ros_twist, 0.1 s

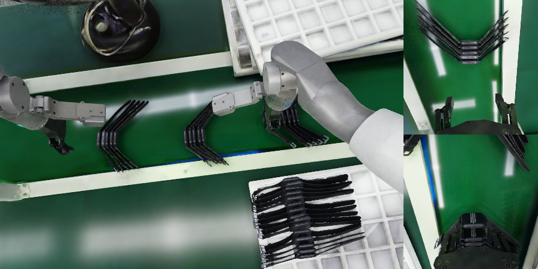R 518 -171 55, 0 1 -100, 100 1 0, 42. L 521 308 127, 0 -1 -100, -100 4 0, 72. Camera 295 -39 863, 24 5 -97, -11 -99 -8

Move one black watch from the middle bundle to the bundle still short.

right_twist: {linear: {x: 0.002, y: -0.036, z: -0.019}, angular: {x: 0.00, y: 0.00, z: 0.00}}
right_gripper: {position: 0.037}
left_twist: {linear: {x: 0.000, y: 0.000, z: 0.000}, angular: {x: 0.00, y: 0.00, z: 0.00}}
left_gripper: {position: 0.072}
